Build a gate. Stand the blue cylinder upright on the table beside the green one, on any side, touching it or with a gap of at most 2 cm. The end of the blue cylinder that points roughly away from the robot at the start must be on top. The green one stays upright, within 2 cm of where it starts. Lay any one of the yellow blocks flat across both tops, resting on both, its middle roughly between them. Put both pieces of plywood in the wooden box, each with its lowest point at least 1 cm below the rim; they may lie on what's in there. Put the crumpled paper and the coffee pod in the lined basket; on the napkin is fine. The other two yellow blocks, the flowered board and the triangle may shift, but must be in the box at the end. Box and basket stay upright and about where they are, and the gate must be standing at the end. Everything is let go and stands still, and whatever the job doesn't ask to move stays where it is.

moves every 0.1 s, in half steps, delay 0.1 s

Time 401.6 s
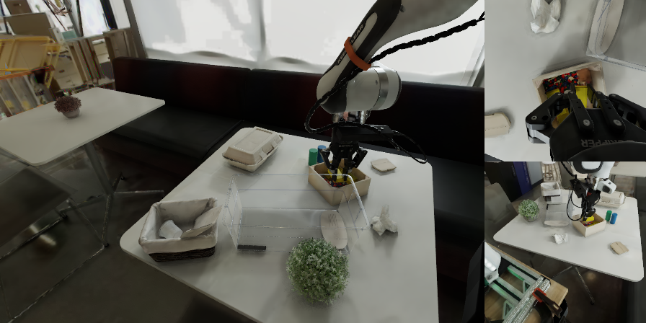C534 R565627412494598481401493493028e595480345

R498426530500548494490
R490432556500564494490
R476448596500578494490
R464464628500588496490
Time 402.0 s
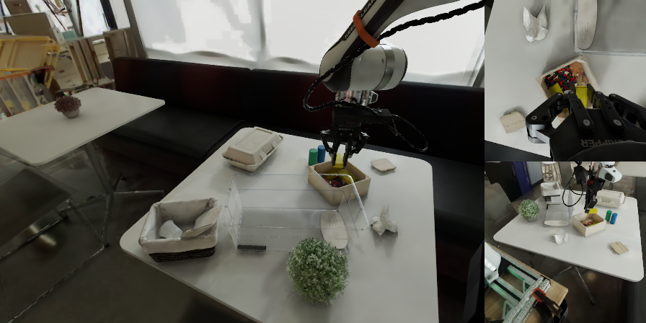C534 R563616417490598483402493517028e598476341

R457490646500590496490
R455516654498590494490
R459540642498584494490
R462554632498578492490
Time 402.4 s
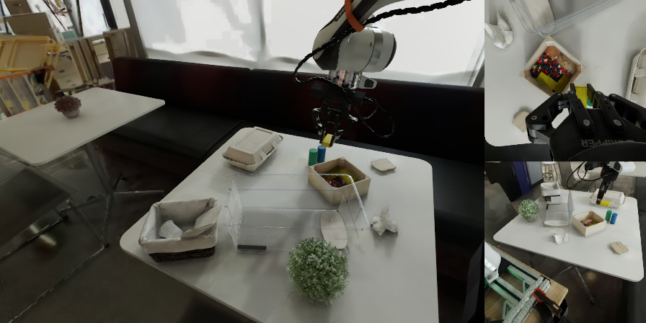C534 R557609435483598489419492558028e596480345

R472556606498570494490
R478552586498564494490
R486544562498552496490
R492534546500542496490
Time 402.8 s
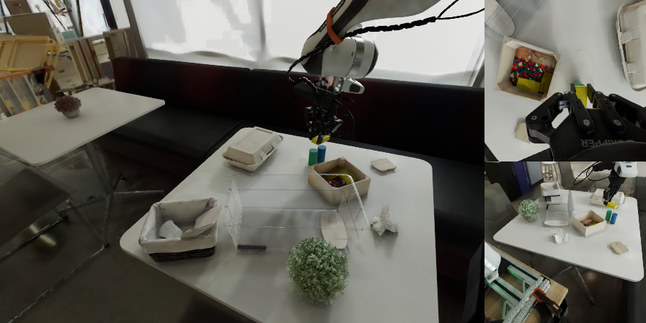C534 R553615448481598494443494582028e590489352

R496524534502528496490
R498516528502518496490
R498512524504512496490
R500512520504508496490
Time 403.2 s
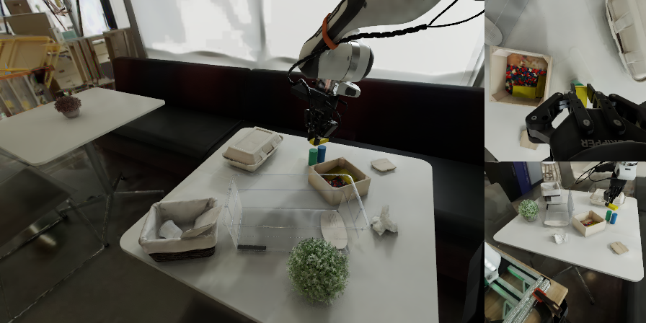C534 R552617450480598495453495588028e589492354

R500512518504506496490
R500514518504506496490
R500512516504506496490
R500510514
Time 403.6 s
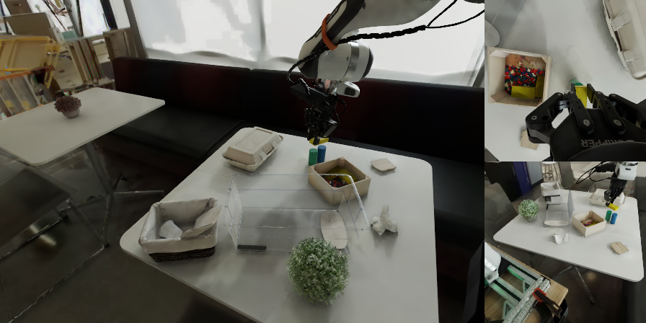C534 R552618452481598495455496589028e588493354

R498508508
R498502504
hold
hold
